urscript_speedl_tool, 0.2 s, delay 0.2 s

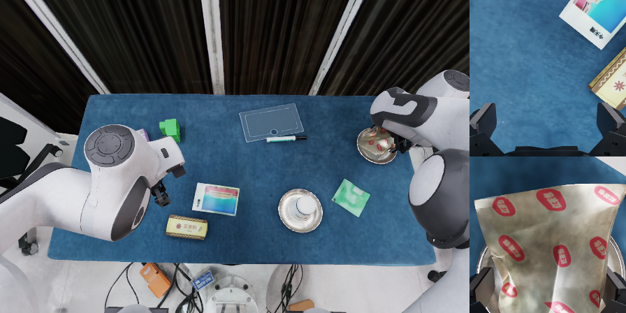R 507 824 389, -1 100 2, 52 2 -86, 85. L -203 679 197, -7 99 12, 48 14 -87, 85. Camera 861, 0 93 37, 100 0 0

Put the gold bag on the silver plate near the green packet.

speedl(in_tool([0.000, 0.001, -0.135, 0.00, 0.00, 0.00]), a=5) # right
rq_move(0) # right
speedl(in_tool([0.000, 0.000, 0.000, 0.00, 0.00, 0.00]), a=5) # left
rq_move(0) # left
